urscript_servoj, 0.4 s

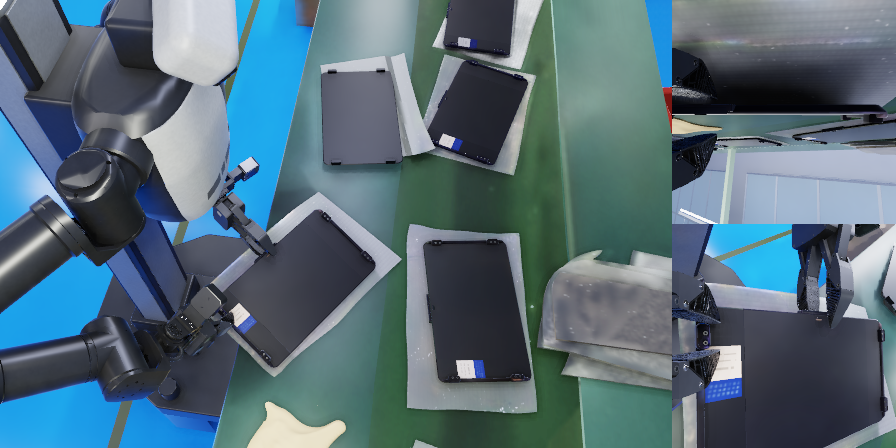R joints 82 -56 -20 -141 -25 16 24, 93 -183 64, 19 65 -74, 79 -55 -28, 25. L joints 50 18 -34 -113 75 -9 -15, 166 -35 62, 79 -55 -27, 23 -15 96, 33. Camera 404 -660 1242, -7 52 -85, 99 14 0
servoj([1.4394, -0.9779, -0.3499, -2.4553, -0.4386, 0.2866, 0.4249]) # right
rq_move(186) # right
servoj([0.8770, 0.3082, -0.5941, -1.9651, 1.3032, -0.1566, -0.2694]) # left
rq_move(165) # left

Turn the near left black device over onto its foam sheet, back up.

rq_move(255) # right
servoj([0.7862, 0.2876, -0.6370, -1.9221, 1.3234, -0.1734, -0.2261]) # left
rq_move(166) # left
